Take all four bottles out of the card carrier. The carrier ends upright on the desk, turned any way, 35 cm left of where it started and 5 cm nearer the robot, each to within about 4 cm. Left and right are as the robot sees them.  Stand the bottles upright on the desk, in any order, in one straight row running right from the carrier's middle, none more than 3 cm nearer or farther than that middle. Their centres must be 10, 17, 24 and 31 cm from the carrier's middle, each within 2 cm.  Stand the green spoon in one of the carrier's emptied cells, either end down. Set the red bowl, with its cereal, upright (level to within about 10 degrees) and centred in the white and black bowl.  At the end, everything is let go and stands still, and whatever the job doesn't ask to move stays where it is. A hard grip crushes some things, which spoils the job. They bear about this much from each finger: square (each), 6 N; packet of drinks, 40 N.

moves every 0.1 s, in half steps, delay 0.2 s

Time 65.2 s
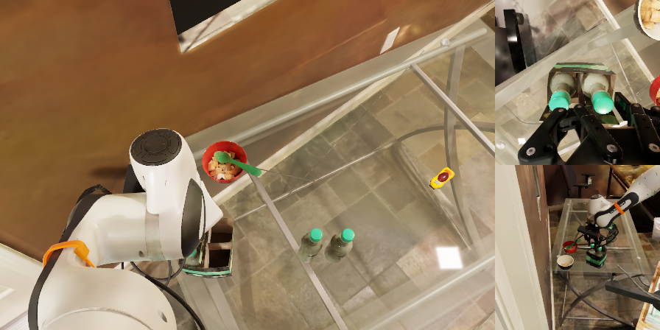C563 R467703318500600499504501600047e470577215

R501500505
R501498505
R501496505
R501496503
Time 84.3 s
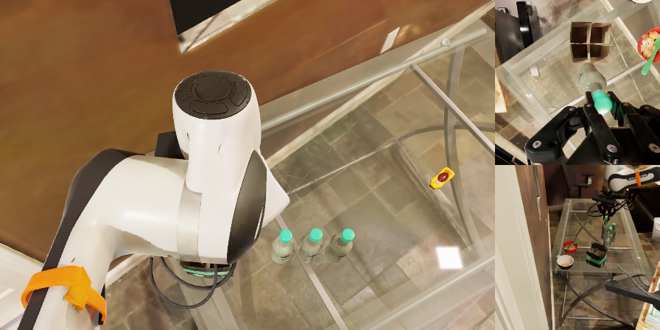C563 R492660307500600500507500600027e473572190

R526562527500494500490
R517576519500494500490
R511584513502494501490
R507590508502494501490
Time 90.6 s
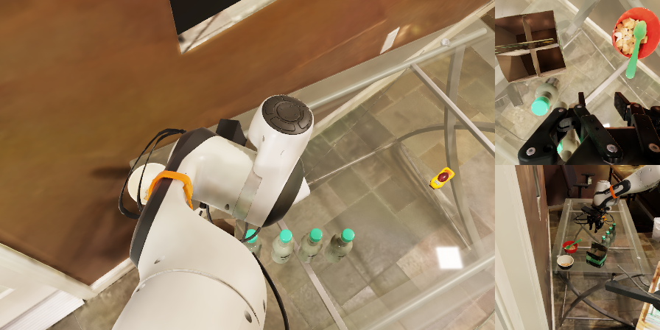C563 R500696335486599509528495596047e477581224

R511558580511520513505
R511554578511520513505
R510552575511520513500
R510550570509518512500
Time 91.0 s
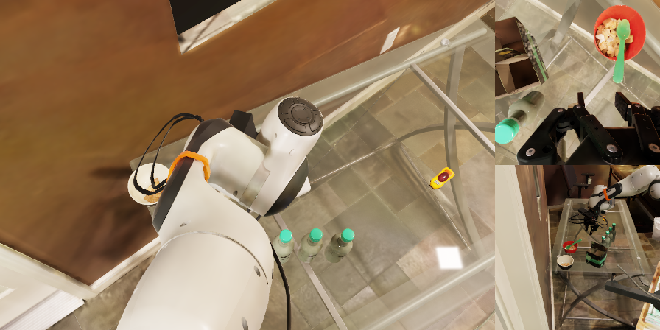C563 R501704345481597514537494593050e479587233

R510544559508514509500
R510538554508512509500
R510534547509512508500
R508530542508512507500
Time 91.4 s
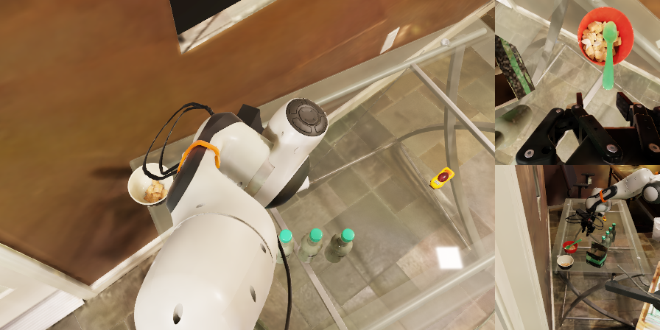C563 R501709352478596518544493590052e480592239

R509528537508510507500
R508526535508510507500
R508526535508510507500
R509526533508510507500
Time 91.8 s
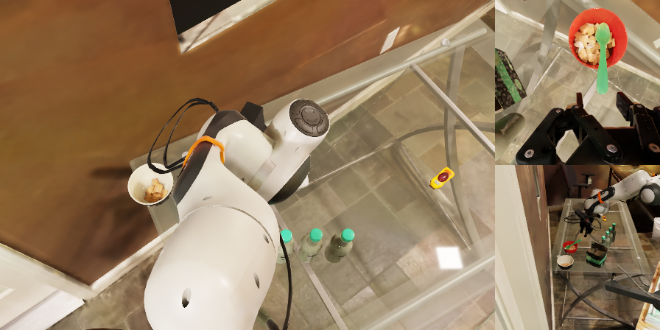C563 R501712355477595520547493588052e481595242

R508524530506508506500
R508520526506506506500
R509516521505506503500
R508514518505506503500
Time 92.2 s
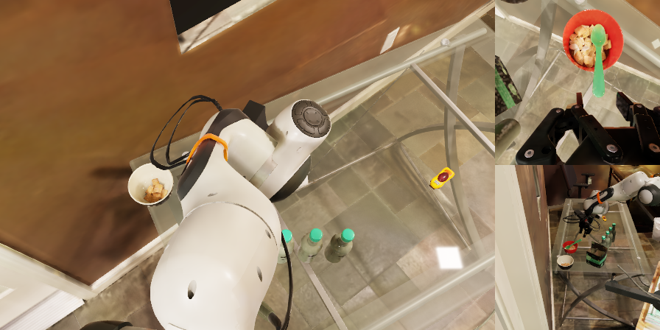C563 R502713358476595521549493587052e482596243

R507512516505506503500
R505514515505506503500
R506514513505504503500
R505510507
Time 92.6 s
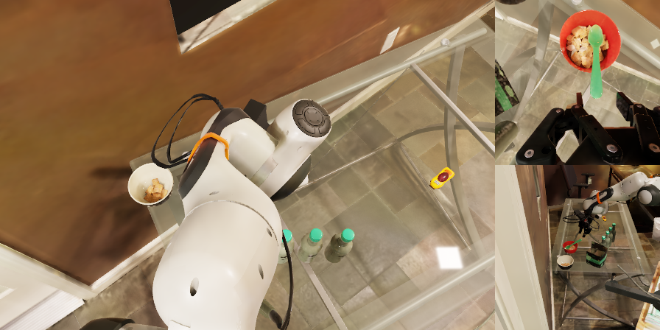C563 R502714359475594522550493586052e482597244

R502506504
hold
R497496501
R498496499
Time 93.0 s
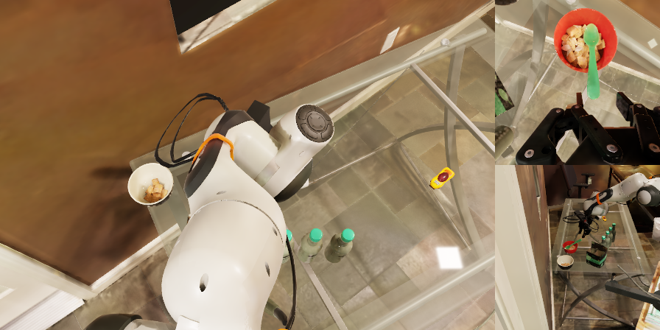C563 R503716360475594524552492585052e483598245

hold
hold
hold
hold
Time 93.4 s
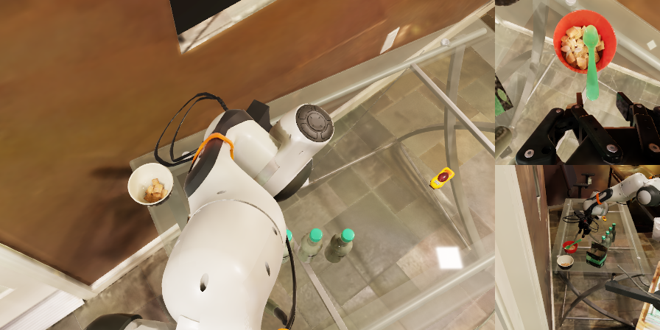C563 R503715360475594525551491585052e483598245

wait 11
R498498496
R497514498497502501500
R496530500497506501500
R494544503498506499500
R492554509498508499500
R494548515501506498500
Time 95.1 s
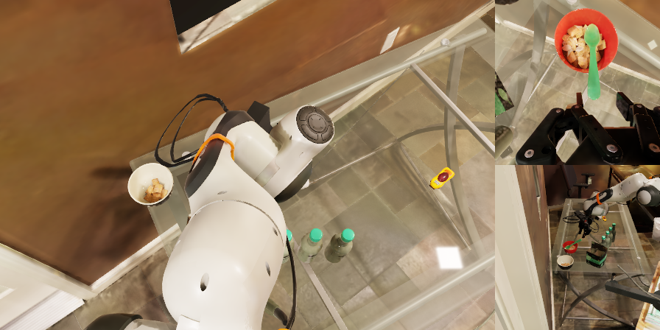C563 R503716360474594524552492585052e483599245

R492546518
R491542520
R491538520
R492530521
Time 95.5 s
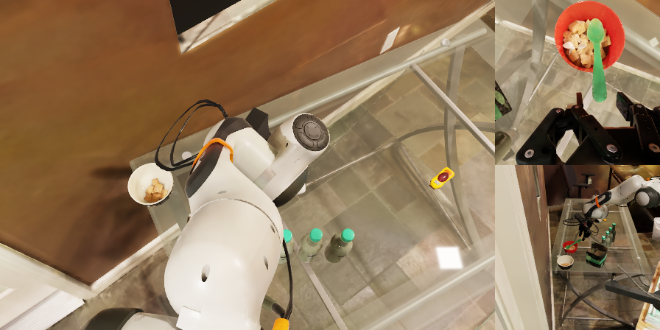C563 R502722359475594524553492584052e483600247

R494528522
R493526524
R492528526
R491530527
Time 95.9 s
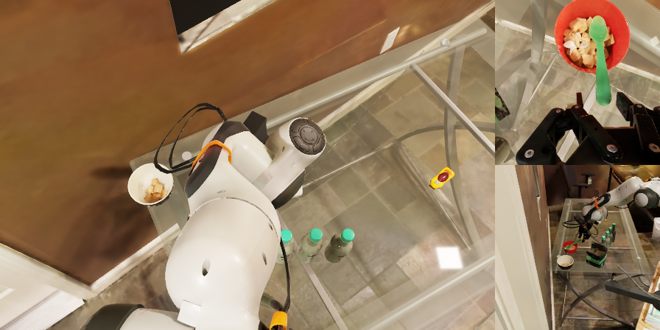C563 R501725359475594524554493584052e483602248

R493528528
R496524528
R497518529
R498514527
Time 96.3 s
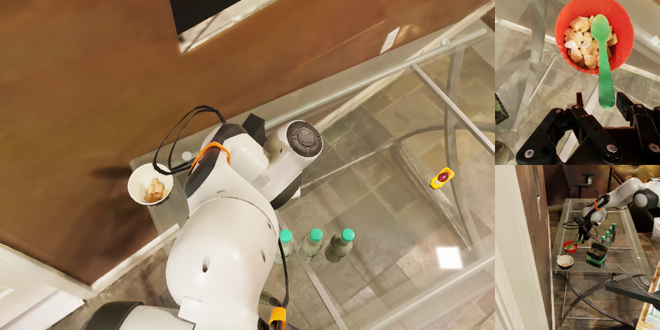C563 R500727359475594524554493584052e483603249

R498512527
R498510527
R498512524
R499510518
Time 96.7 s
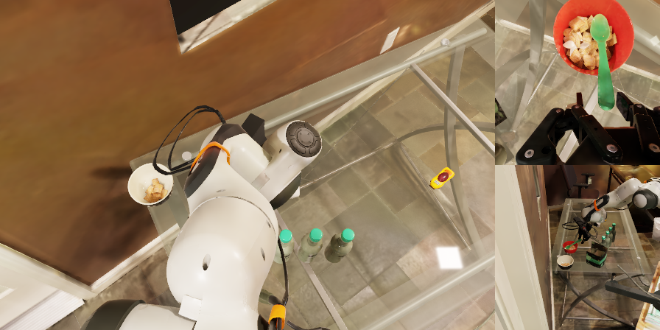C563 R500728360475594524554492584052e483604250

R499506509
hold
hold
R499496497
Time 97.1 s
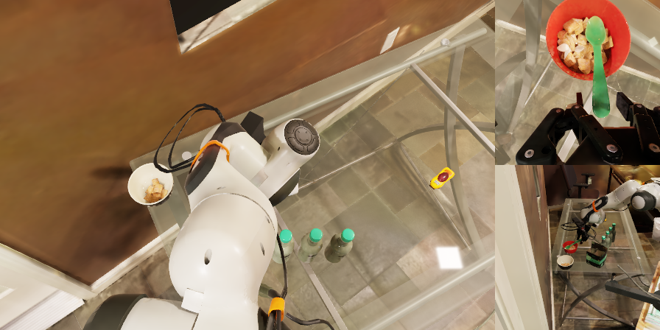C563 R500730363476594525554491584052e483606251

R500496496
R499496495
R499496495
R499496495
R499496495
R499496495
R499496495
R499496495
R499496495
R499498495
R499500495
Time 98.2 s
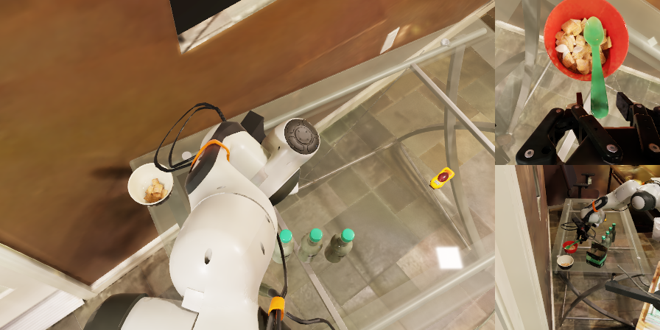C563 R500730363476594526554491584052e483606251

R500500493
R499500495
R499500495
hold
hold
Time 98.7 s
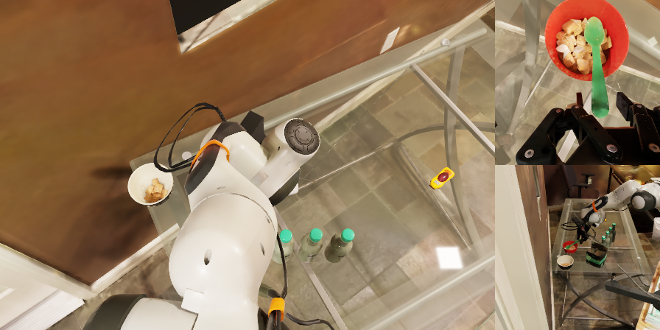C563 R500729363476594525554491584052e483606251

R500500500498500499460
R502500501498500499460
R502500501498500499460
R503502499500500500462
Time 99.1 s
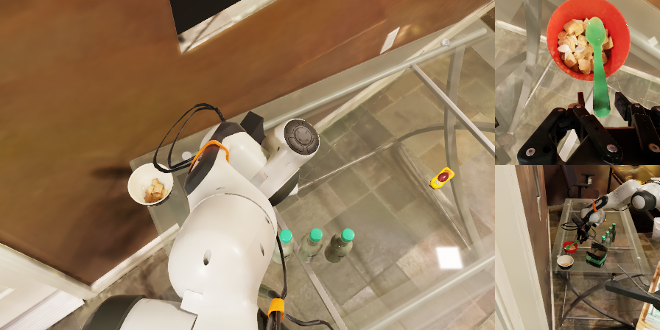C563 R500729363475594525554492584043e483605251

R504502500500500500472
R504502500500500500478
R504502500500500500478
R502502501500500500478
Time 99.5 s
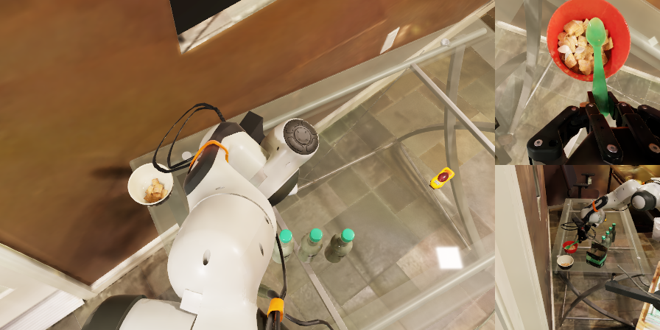C563 R500729363475594525554492584022e483605251

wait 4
R504478498
R507454495
R504430489499498497490
R498414480498496496490
R483414469494490483490
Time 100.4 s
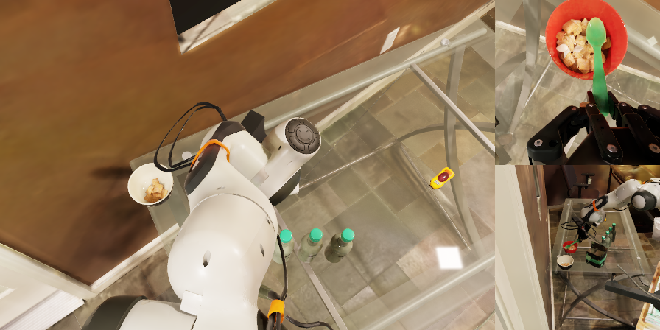C563 R501727363476594526555491583022e483604250

R471420458489486471490
R456426447488482461490
R446428441486480455490
R445428439487478454490
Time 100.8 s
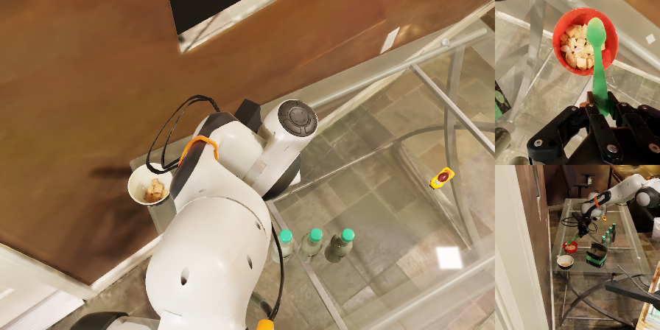C563 R500715361483596522549489586022e479598245

R448426438488478452490
R453424438490478453490
R455424437490478453490
R456426440489478455490
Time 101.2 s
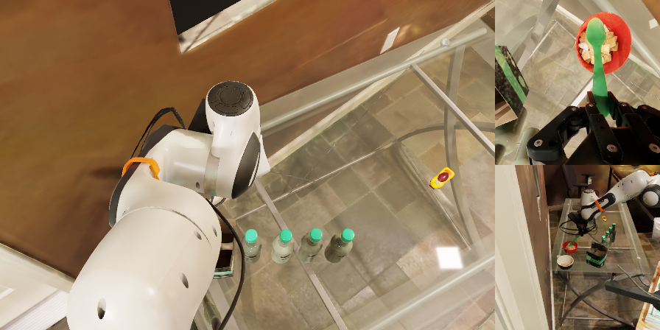C563 R492705354505599515536484592022e469590238

R458426441489478455490
R459428447489476455490
R460430449490476453490
R462436453490476453490
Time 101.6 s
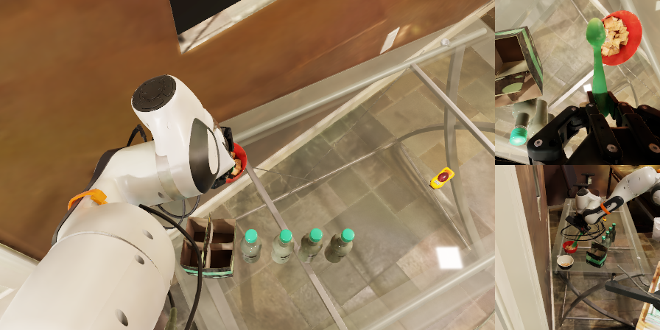C563 R486695346527596511521483596022e463584229

R463440456490476453490
R466444459492476454490
R469446461492474454490
R460438449491474456490
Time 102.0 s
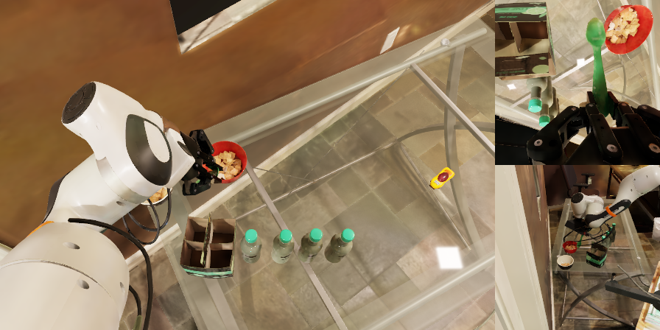C563 R480686339549587509506486599022e460581223

R452430435490476457490
R454440432491478463490
R461454439495480469490
R474470448496482475490
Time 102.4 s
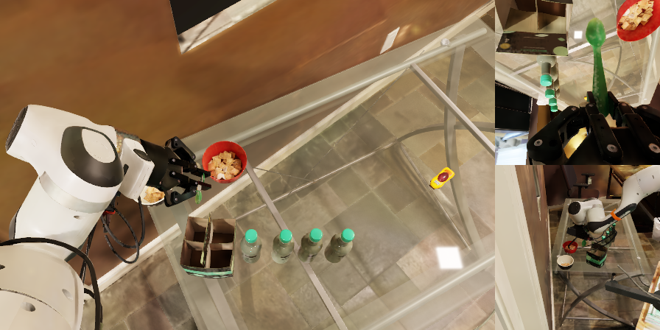C563 R475678332566574510493493599022e458579218

R484482459498484480490
R489486471499488486490
R489488475500488488490
R489486480499490490490
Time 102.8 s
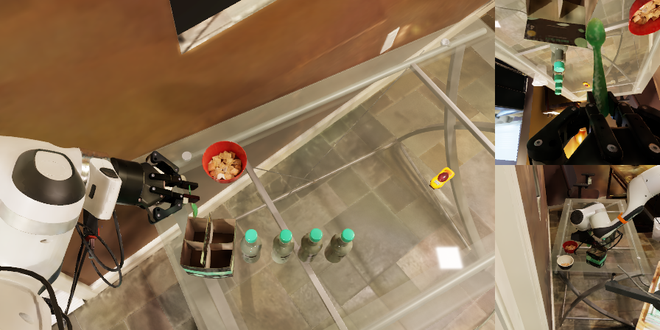C563 R472674324575565513486497599022e458577214

R488486481499490490490
R485488482499490490490
R485488482500488488490
R486488488501490491490
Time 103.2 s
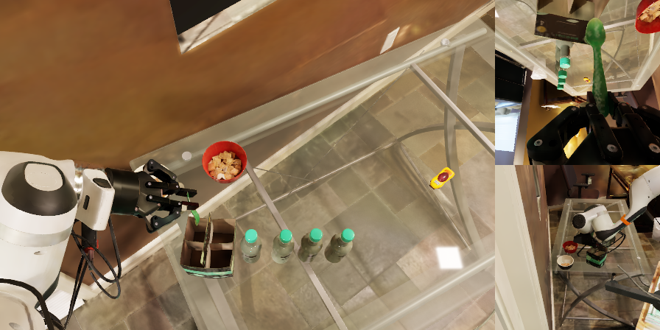C563 R471673321578562514483499599022e458577212

R488490493501492494490
R489490498502494497490
R490488501501494498490
R491488504501494498490
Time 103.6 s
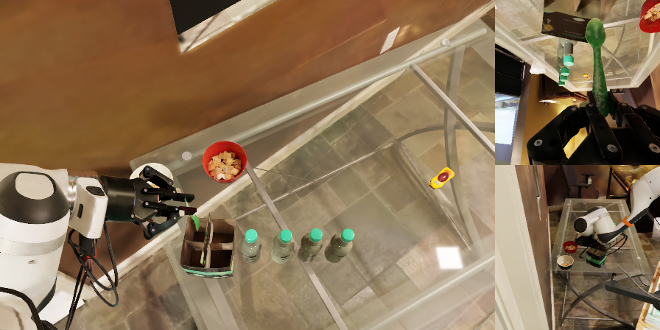C563 R471673318580559515481501598022e458576211

R491490504501494498490
R492492502501494498490
R495494501
R498498499
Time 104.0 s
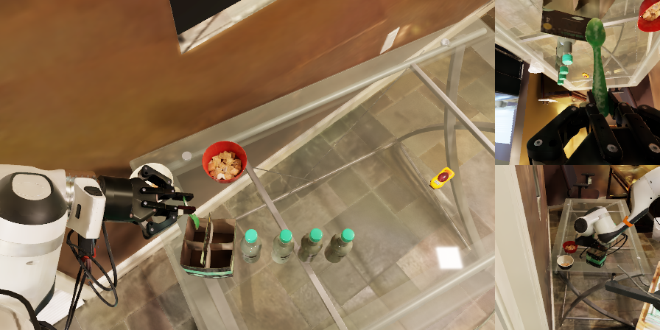C563 R470672319580558516480500598022e458576211

hold
hold
hold
hold
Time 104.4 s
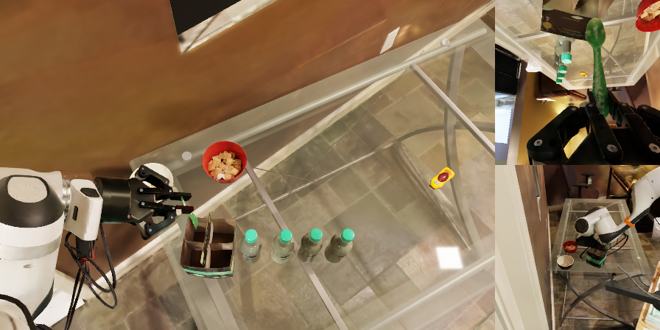C563 R470672319580558518478500598022e459576210

hold
R499524502
R499548502
R500574504
R498594508
R498604511
R499608513
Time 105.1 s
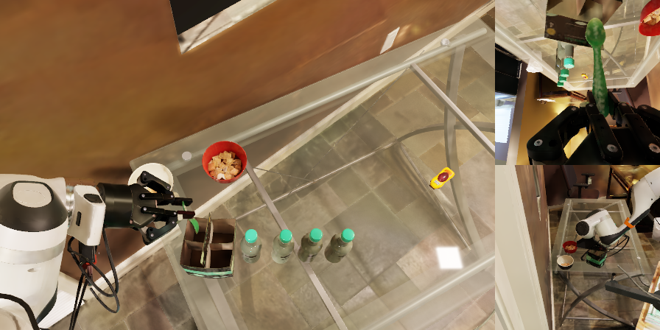C563 R470677317580558517478501598022e458577211

R500604516
R500594516
R500572516
R498560515
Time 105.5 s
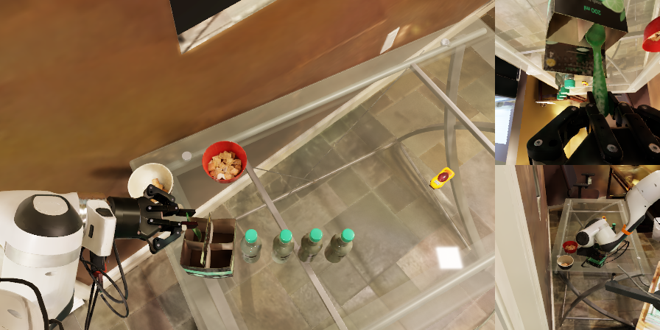C563 R470690317580557517478502598022e453579216

R498552515
R498548515
R498538515
R498536515
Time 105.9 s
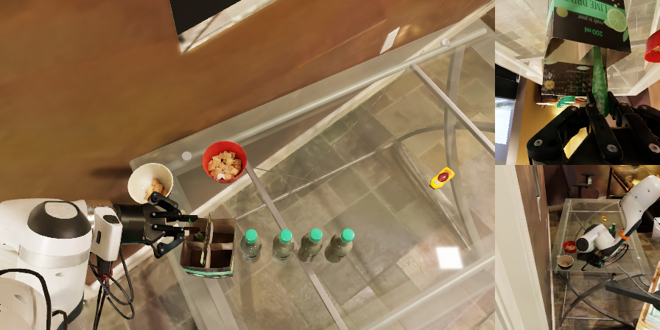C563 R470698317580557517478502598022e450582220

R498532515
R497534517
R497534517
R497536517
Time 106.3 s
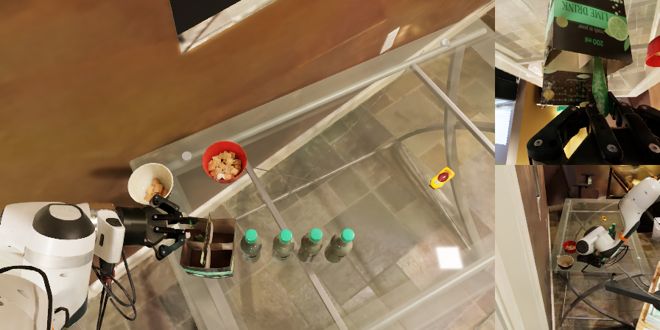C563 R470701317580557517478502598022e449583222

R497532517
R499526518
R499522518
R499518518
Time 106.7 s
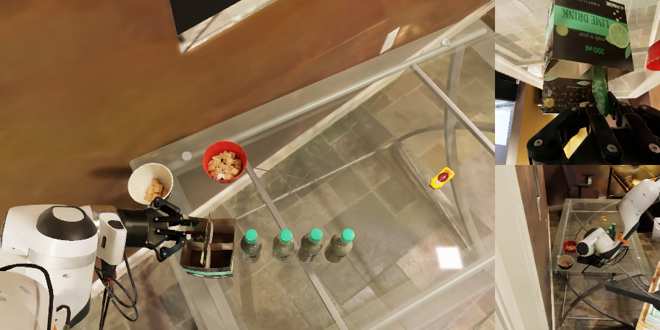C563 R470704316580557517478502598022e448584223

R497516517
R497514517
R497514517
R497512517
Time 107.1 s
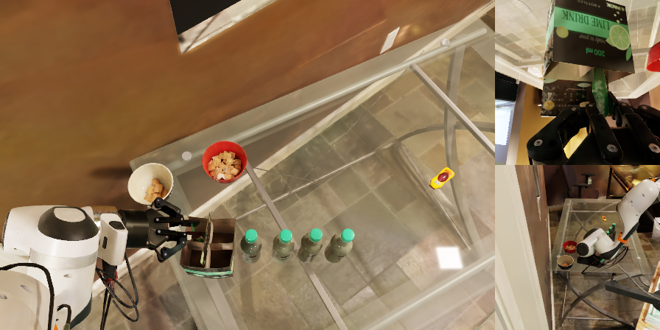C563 R470705317580557517478502598022e448584224

R498508515
R498506511
R497502505
hold
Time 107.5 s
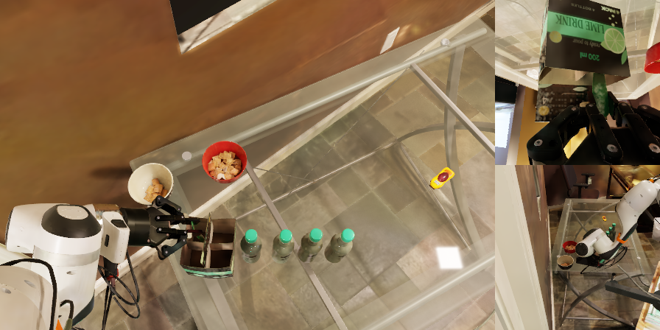C563 R470706318580558517478501598022e448585225

hold
R500496496
R502496497
R502496497
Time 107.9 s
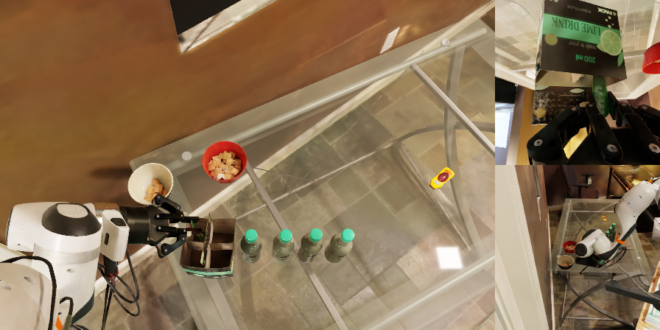C563 R469707319580558518478500598022e447586226

R502496497
R502496497
R502496497
R502496497
R502498497
R502498497
R502498497
R502498497
R502498497
R502498497
R501498494
R501500494
R501500494
R500500496
hold
R501500498500500500520
R501500498500500500520
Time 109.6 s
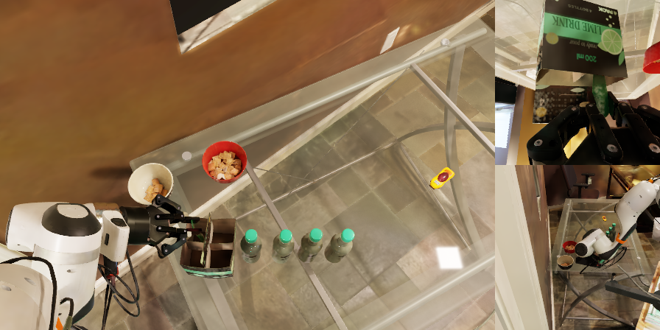C563 R470706319580558518478500598022e447585225

R500500500500500500520
R500500500500500500512
hold
hold
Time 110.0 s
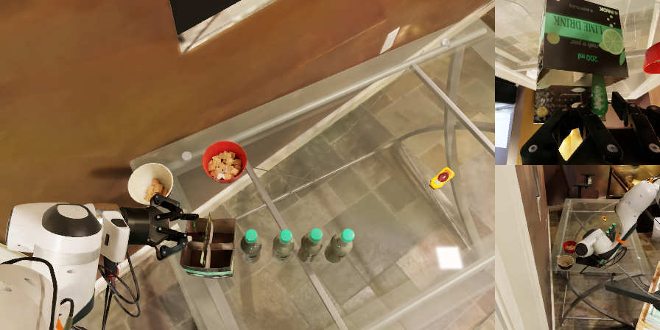C563 R470706319580558517478500598041e447585225

hold
hold
hold
hold
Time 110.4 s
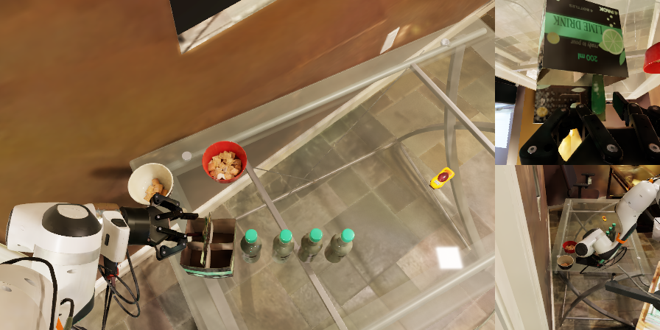C563 R470706319580558517478500598042e448585225

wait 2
R489478498
R480454495
R467424497
R458404497
R465416508496496507500
R477434519493492512500
R499462541490482522500
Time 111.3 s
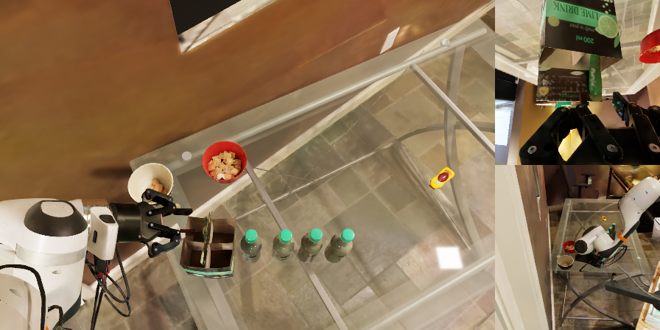C563 R467697319580557519478499598042e450582221

R514480559486476529500
R528496576484470537500
R537502584482468540500
R541510586482466540495
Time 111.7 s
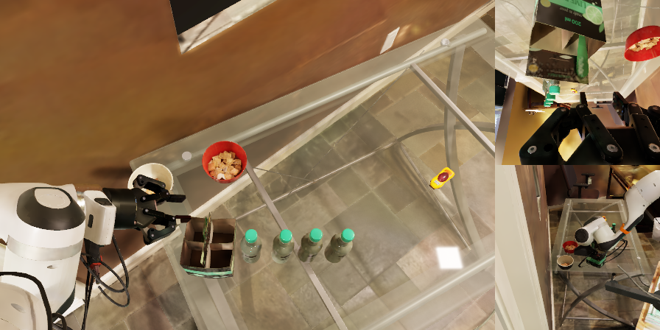C563 R466690324573565523469501595042e455579217

R540514587484464539495
R538524586485464538495
R536530585485464538500
R536540581485464538500
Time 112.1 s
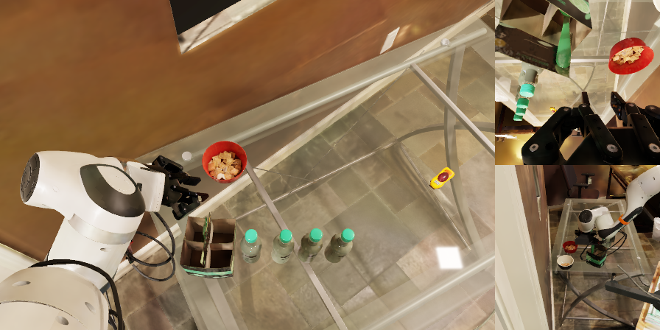C563 R473691335554580527454501589037e461578217

R536548581486464536500
R537558579487464534500
R536564578487464534500
R537572577487462534495
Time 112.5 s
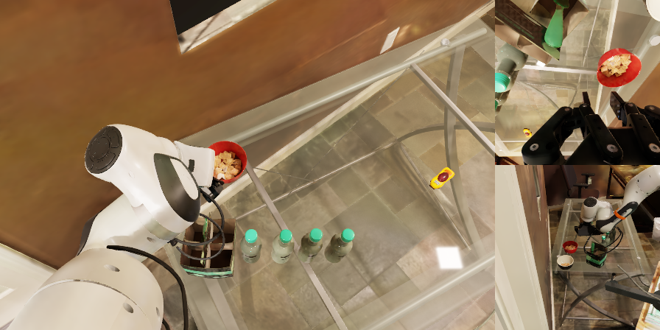C563 R479695343532591527439497579036e466580221

R540576579489462535495
R543580578489464535495
R542578575490466533500
R530564564491474527500
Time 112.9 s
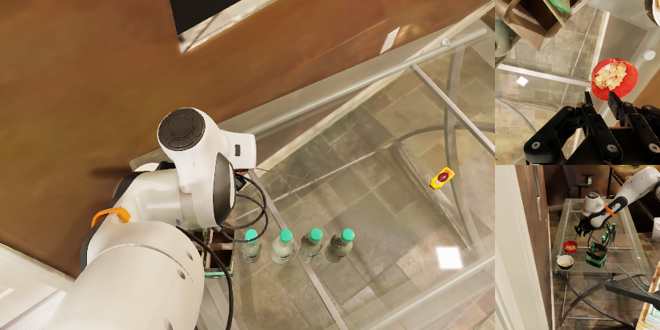C563 R486703349510597524427491568030e471584230

R522558559492478526500
R514550552493482524500
R512544548492484521500
R512540544493486519500
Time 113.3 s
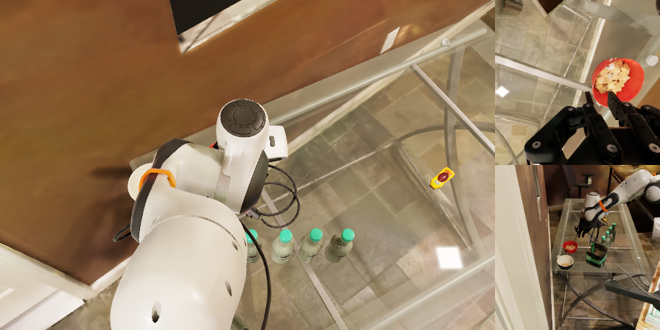C563 R492711355495598520420484558028e478591238

R509536540494488518500
R507532536495490516500
R506532534496492514500
R507530532496494514500
